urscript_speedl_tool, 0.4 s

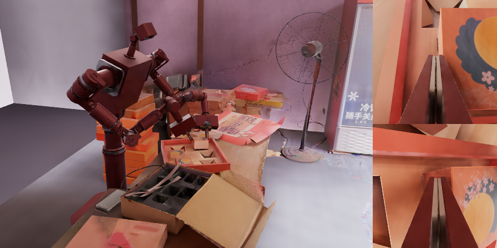R 25 763 1850, 43 86 26, 87 -48 14, 0. L 124 767 1865, 4 68 -73, -99 -7 -13, 0. Camera 846, 0 34 94, 100 0 0

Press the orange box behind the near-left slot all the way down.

speedl(in_tool([-0.003, -0.005, 0.007, -0.01, 0.06, 0.03]), a=5) # right
rq_move(255) # right
speedl(in_tool([-0.003, 0.000, 0.007, 0.01, -0.04, -0.01]), a=5) # left
rq_move(255) # left
